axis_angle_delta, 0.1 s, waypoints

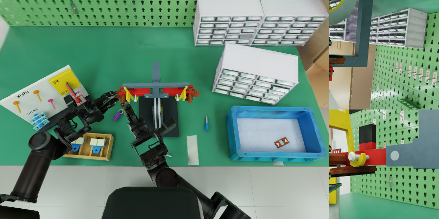R 484 138 270, 84 54 0, -2 2 -100, 25. L 538 195 249, 65 -76 7, 2 11 99, 29. Camera 138 -19 990, 43 1 -90, 2 -100 0

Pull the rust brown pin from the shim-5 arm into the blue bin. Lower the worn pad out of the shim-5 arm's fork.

right position: 1.0 0.6 0.4; rotation: -0.53 -0.76 0.38 1.1; gripper: 2.6
left position: 0.9 -0.8 0.3; rotation: 0.80 -0.58 -0.12 0.4; gripper: 3.0
